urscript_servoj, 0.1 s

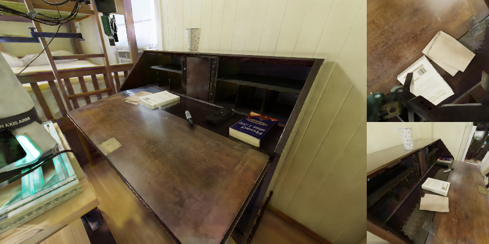R joints -2 -31 13 -144 14 120 38, 404 110 297, 9 12 -99, 56 82 15, 84. Camera 86 -645 305, 62 62 -48, 71 -71 -1
servoj([-0.0309, -0.5454, 0.2216, -2.5095, 0.2448, 2.0884, 0.6619])
rq_move(0)

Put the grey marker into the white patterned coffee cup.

servoj([-0.1065, -0.5041, 0.2431, -2.5158, 0.1959, 2.1441, 0.7949])
